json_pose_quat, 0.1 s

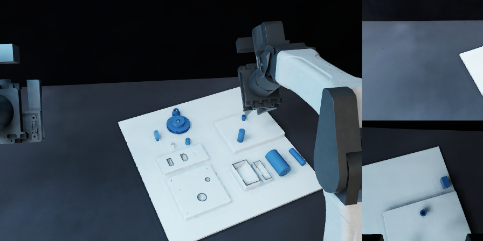R 477 -236 99, 56 1 -83, 3 -100 1, 28. L 338 243 220, 72 -3 -69, -3 -100 0, 74. Camera -119 3 709, 69 -8 -72, -10 -99 1
{"right": {"position": [0.477, -0.236, 0.099], "rotation": [0.001, -0.957, -0.014, -0.291], "gripper": 0.028}, "left": {"position": [0.338, 0.243, 0.220], "rotation": [0.008, 0.919, -0.014, 0.394], "gripper": 0.074}}

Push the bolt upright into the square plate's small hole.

{"right": {"position": [0.495, -0.235, 0.088], "rotation": [0.000, -0.956, -0.014, -0.294]}, "left": {"rotation": [0.007, 0.919, -0.014, 0.393]}}
